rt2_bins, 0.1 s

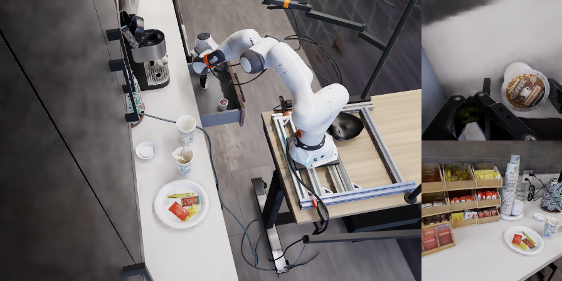R 365 -635 -131, 1 -2 -100, 26 96 -1, 67. Camera 563 839 1484, -9 -55 -83, -99 16 0

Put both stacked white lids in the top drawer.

0 128 129 128 128 128 128 60
